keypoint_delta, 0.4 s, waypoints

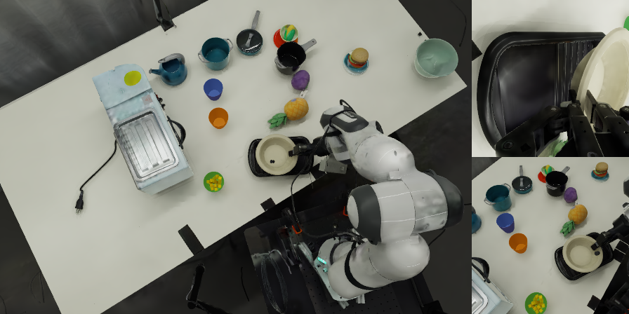R 220 1311 305, -67 74 -4, -74 -67 -4, 12. Camera 1389, 0 98 22, 100 0 0

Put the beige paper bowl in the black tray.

R499504502503504500496498499
